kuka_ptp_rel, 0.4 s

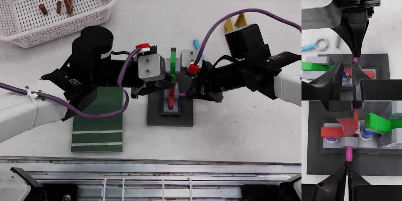R joints 24 89 47 -18 -47 -50, 253 -75 66, 1 80 -60, 100 -2 -1, 3. L joints -35 87 42 23 48 26, 254 -21 144, 7 -97 -25, -99 -3 -16, 13. Camera -3 17 690, 36 1 -93, 1 -100 -1

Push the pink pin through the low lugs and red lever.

R: PTP_REL {A1 1.94, A2 0.56, A3 0.66, A4 1.53, A5 1.00, A6 2.31}
R: GRIP(1.5)
L: PTP_REL {A1 -0.05, A2 0.08, A3 -0.01, A4 0.12, A5 -0.04, A6 -0.03}
L: GRIP(38.1)
